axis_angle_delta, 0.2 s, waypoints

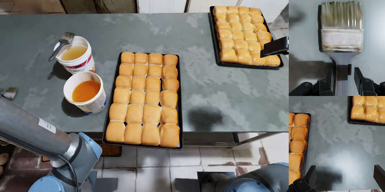R 374 -376 422, 49 -2 -87, -2 -100 1, 88. L 406 788 23, 0 1 -100, -4 -100 -1, 36. Camera 63 -1 753, 47 2 -88, 1 -100 -2

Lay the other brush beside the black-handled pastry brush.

left position: 0.1 0.1 2.4; rotation: -0.41 0.22 -0.89 0.1; gripper: 3.7
